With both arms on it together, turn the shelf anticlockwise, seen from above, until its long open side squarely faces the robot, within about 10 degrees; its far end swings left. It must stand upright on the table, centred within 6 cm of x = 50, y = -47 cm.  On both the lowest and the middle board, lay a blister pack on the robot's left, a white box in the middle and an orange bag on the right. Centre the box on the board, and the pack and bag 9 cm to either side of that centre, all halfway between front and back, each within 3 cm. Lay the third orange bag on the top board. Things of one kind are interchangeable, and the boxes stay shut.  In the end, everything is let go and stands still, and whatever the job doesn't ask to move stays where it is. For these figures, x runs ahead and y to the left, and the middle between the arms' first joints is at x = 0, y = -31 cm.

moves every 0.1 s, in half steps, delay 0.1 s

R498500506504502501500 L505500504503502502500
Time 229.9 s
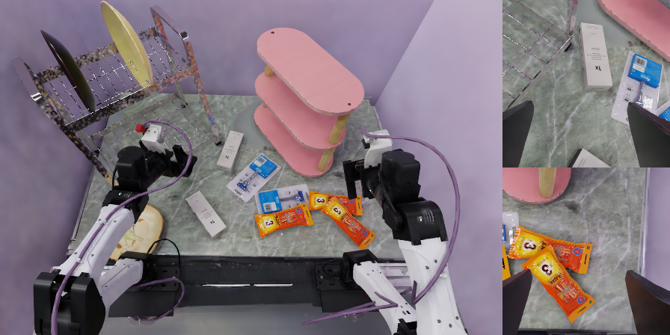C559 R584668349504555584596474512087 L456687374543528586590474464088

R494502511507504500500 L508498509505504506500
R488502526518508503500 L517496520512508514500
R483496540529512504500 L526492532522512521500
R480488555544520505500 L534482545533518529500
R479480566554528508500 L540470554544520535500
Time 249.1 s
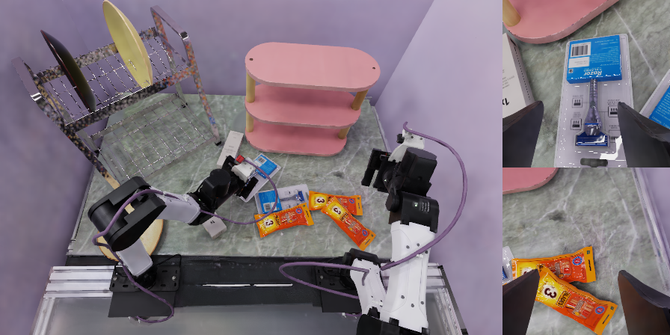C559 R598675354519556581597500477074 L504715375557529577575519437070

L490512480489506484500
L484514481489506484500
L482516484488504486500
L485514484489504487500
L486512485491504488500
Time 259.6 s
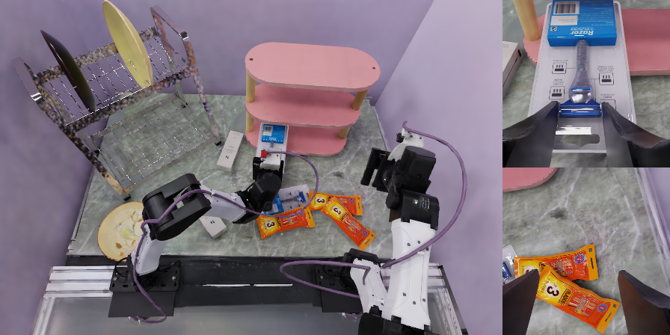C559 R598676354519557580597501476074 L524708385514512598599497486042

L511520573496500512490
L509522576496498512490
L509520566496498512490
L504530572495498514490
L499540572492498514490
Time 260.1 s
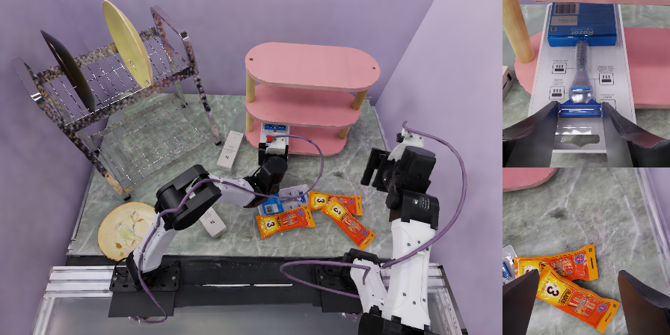C559 R598676354519557580597501476074 L527708399510511599599497490042

L502536558493498512490
L496546552491498513490
L493552540488500513490
L498548533489500512490
L496550529487502511490
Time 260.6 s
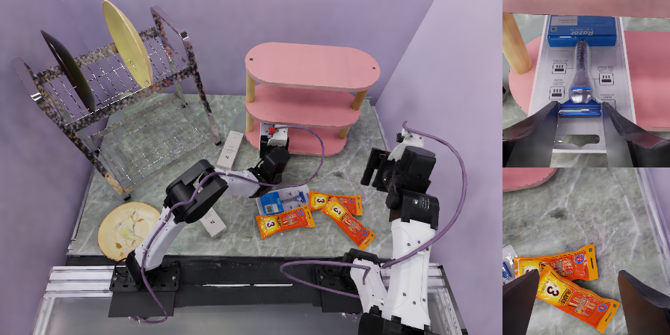C559 R598676354519557580597501476074 L528713408506514599600499494042

L495548521487502508490
L495544516486502505490
L495536514489502504490
L494534511490502503490
L494534511492502504490
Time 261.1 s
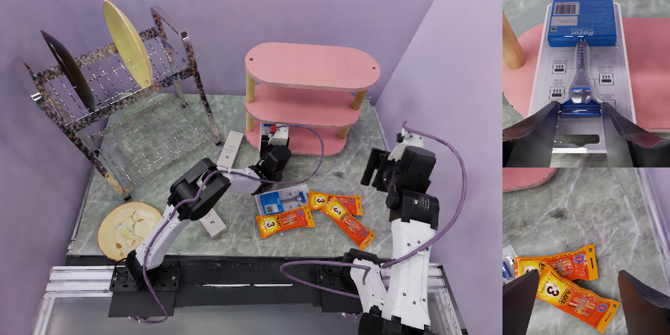C559 R598676354519557580597501476074 L528719411506519598600502493042

L494536511492502504490
L494532511493500502490
L493530510493500502490
L494524508
L494518508
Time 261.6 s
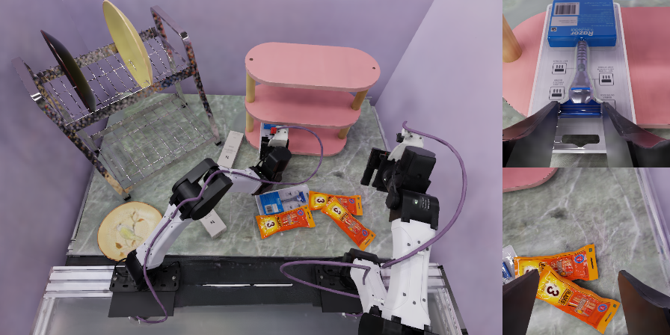C559 R598676354519557580597501476074 L528722411506521598600503493042

L493516510
L493514510
L494514508
L492514507
L495512504
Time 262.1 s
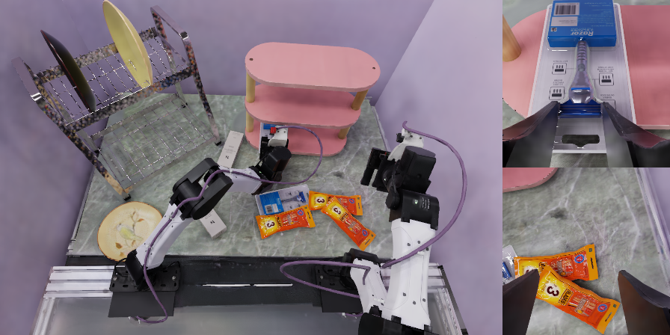C559 R598676354519557580597501476074 L528723412506522597600502493042

L499506502
hold
hold
hold
hold
L501500498500500500523
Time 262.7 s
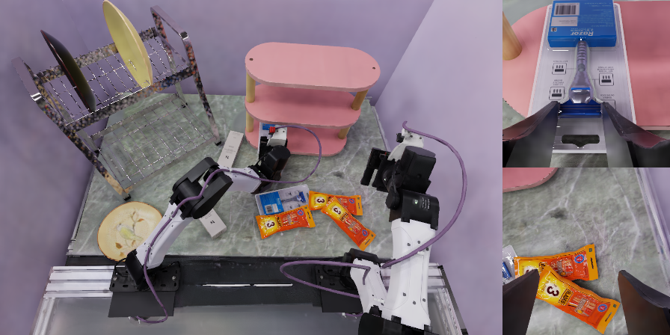C559 R598676354519557580597501476074 L527724412506523597600503493042

L501500498500500500523
L501500498500500500520
hold
hold
hold
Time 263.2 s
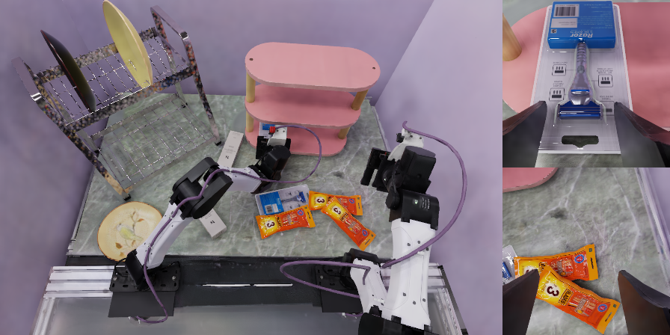C559 R598676354519557580597501476074 L527724413506522597600503493064

L500504497
L500496497
L500490497
L498474496
L499458494
L498444489
L499428484
L499422464
L496426445504500495500
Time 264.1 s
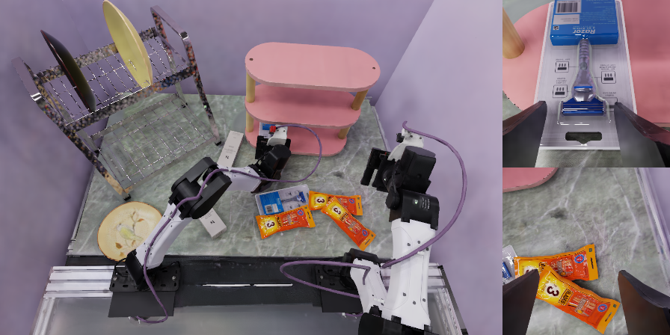C559 R598676354519557580597501476074 L527723412506525597600505493064

L482444420
L467466406500502500500
L466476428
L447470451505502496500
L432462467506504495500
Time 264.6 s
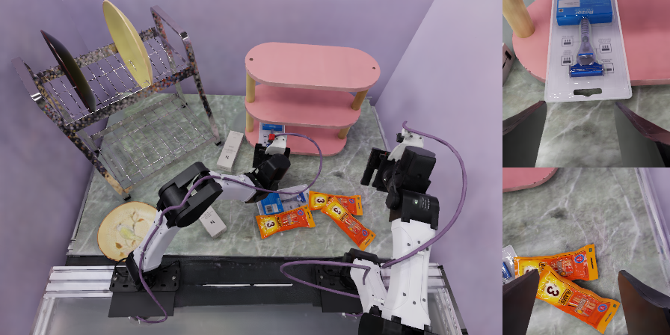C559 R598676354519557580597501476074 L525719398509526596599506489064

L429464475505504494500
L424456491506508492511
L423454503508512493511
L411466499505514496508
L408472500504516498505
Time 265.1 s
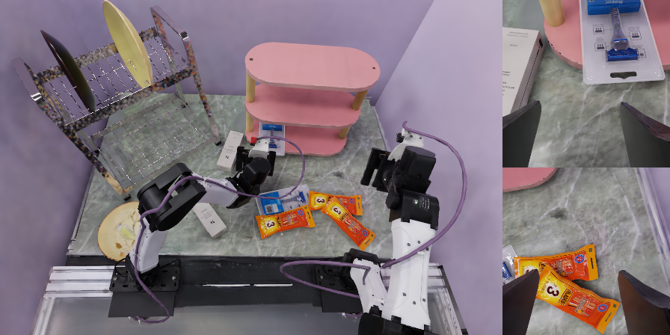C559 R598676354519557580597501476074 L510718394512527595599504487074

L415474497505518496500
L426476495507520498500
L449476495507518498500
L462480494507518498500
L470482493507516498500
